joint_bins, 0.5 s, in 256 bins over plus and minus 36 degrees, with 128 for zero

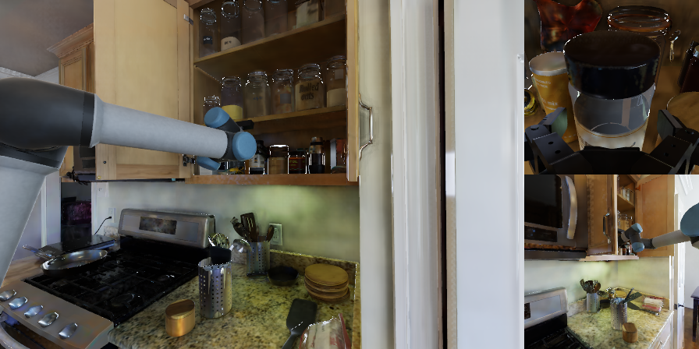R joints -202 -73 78 -161 -72 -7, 790 -96 591, 92 -5 -38, -5 -100 -1, 85. Camera -29 -500 518, 91 42 0, 42 -91 -1

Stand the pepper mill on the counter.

125 116 136 132 131 127 255
